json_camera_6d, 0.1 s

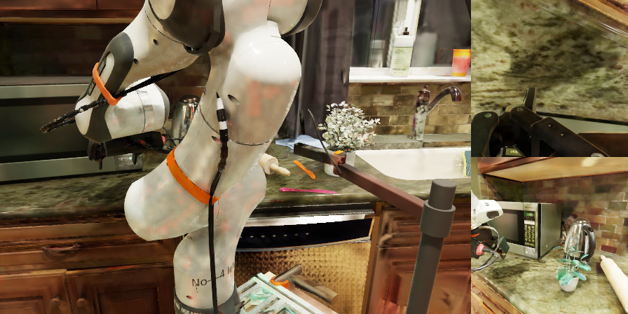R -324 21 952, -29 68 67, -85 14 -51, 87. Camera 435, 0 -95 -32
{"arm": {"position": [-0.324, 0.021, 0.952], "rotation": [0.442, 0.717, -0.539, -0.848, 0.140, -0.511], "gripper": 0.087}}

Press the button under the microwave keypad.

{"arm": {"position": [-0.313, -0.001, 0.992], "rotation": [0.414, 0.808, -0.419, -0.843, 0.167, -0.510], "gripper": 0.087}}
